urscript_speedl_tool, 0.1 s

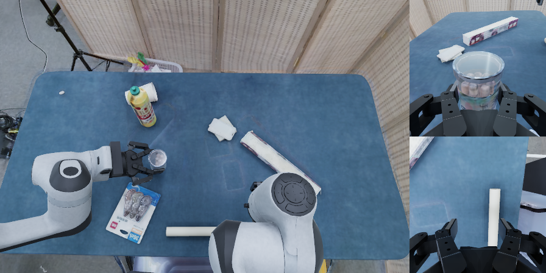R 137 722 64, 0 100 0, 1 0 -100, 60. L -152 776 226, 85 48 21, 20 8 -98, 50. Camera 877, 0 93 37, 100 0 0

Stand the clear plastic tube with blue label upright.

speedl(in_tool([0.000, 0.000, 0.000, 0.00, 0.00, 0.00]), a=5) # right
rq_move(74) # right
speedl(in_tool([-0.036, 0.001, 0.014, 0.09, 0.20, -0.20]), a=5) # left
rq_move(226) # left
